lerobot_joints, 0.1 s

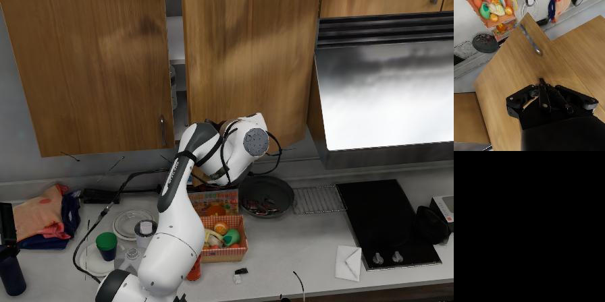R joints 17 -35 -32 -109 27 120 -19, 494 -121 700, 74 45 -51, -18 85 49, 0. Camera -816 -408 1701, 76 15 -63, 19 -98 0
{"j1.pos": 16.8, "j2.pos": -35.4, "j3.pos": -32.2, "j4.pos": -109.1, "j5.pos": 26.9, "j6.pos": 120.3, "j7.pos": -19.1, "grip.pos": 0}

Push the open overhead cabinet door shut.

{"j1.pos": 17.8, "j2.pos": -32.3, "j3.pos": -30.2, "j4.pos": -109.0, "j5.pos": 28.7, "j6.pos": 124.4, "j7.pos": -17.2, "grip.pos": 0}
